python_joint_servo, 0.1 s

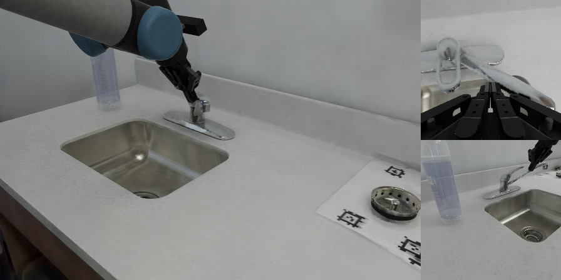R joints -188 -74 99 -140 -90 2, 682 33 136, 43 -7 -90, -17 -98 0, 1. Camera 80 -487 404, 71 55 -44, 61 -79 0
arm.servo_j([-3.287, -1.298, 1.723, -2.449, -1.578, 0.027])
arm.gripper.move(0.001)

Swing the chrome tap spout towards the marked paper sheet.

arm.servo_j([-3.310, -1.272, 1.699, -2.440, -1.571, 0.008])
arm.gripper.move(0.000)
